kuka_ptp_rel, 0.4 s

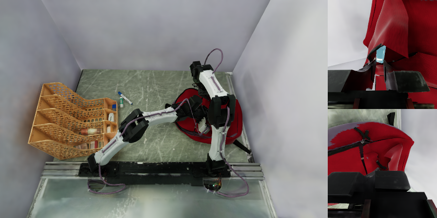R joints 11 122 111 -75 34 22, 400 -314 139, 15 -54 -82, -26 -83 50, 0. L joints -62 143 117 -4 22 88, 312 -309 108, 7 -89 -46, -28 42 -86, 23. Camera -185 -18 960, 52 -2 -85, 0 -100 3

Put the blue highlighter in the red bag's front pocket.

R: PTP_REL {A1 0.00, A2 0.00, A3 -0.06, A4 0.00, A5 0.00, A6 0.00}
L: PTP_REL {A1 -0.15, A2 -0.06, A3 -0.17, A4 0.04, A5 -0.28, A6 0.20}
L: GRIP(0.0)
